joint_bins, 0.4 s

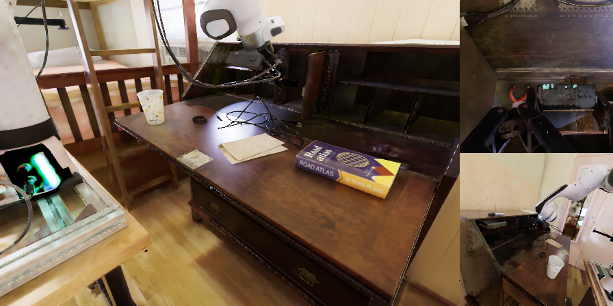R joints -4 24 -7 -115 60 172 -62, 696 -184 119, 59 -4 -81, 7 100 1, 55. Camera -31 -639 268, 65 60 -46, 68 -74 -1

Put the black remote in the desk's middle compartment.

84 170 188 174 195 158 39 45
